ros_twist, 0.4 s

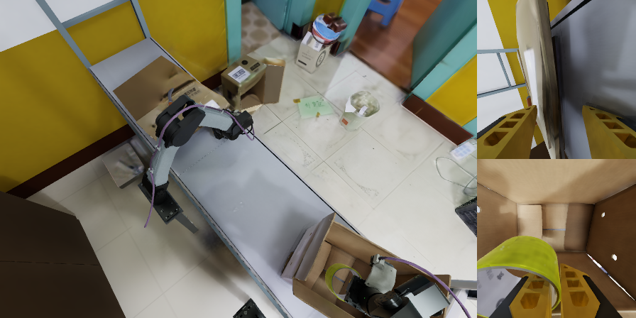R 272 -351 207, 22 6 -97, 31 -95 1, 7. L 376 435 42, 3 86 -51, -5 -51 -86, 58. Camera 63 -106 914, 29 33 -90, 75 -66 0

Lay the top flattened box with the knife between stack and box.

right_twist: {linear: {x: 0.000, y: -0.001, z: -0.114}, angular: {x: -0.03, y: 0.11, z: -0.01}}
right_gripper: {position: 0.000}
left_twist: {linear: {x: 0.000, y: 0.028, z: 0.038}, angular: {x: 0.09, y: 0.01, z: 0.00}}
left_gripper: {position: 0.060}
